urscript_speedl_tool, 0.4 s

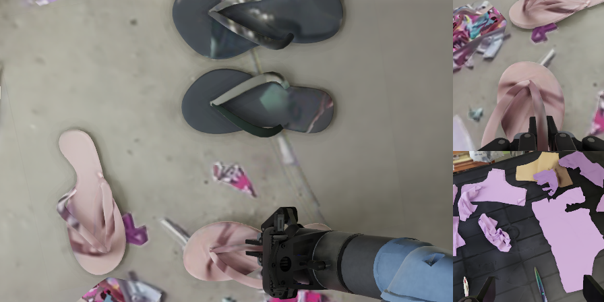R 1146 -64 -124, 0 86 51, 100 1 -2, 88. L 154 970 -273, -47 87 -13, 3 16 99, 14. Camera 368, 11 99 -13, 99 -11 0

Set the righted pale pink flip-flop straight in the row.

speedl(in_tool([0.000, 0.000, 0.000, 0.00, 0.00, 0.00]), a=5) # right
rq_move(0) # right
speedl(in_tool([-0.007, 0.006, 0.025, 0.00, 0.08, 0.14]), a=5) # left
rq_move(255) # left
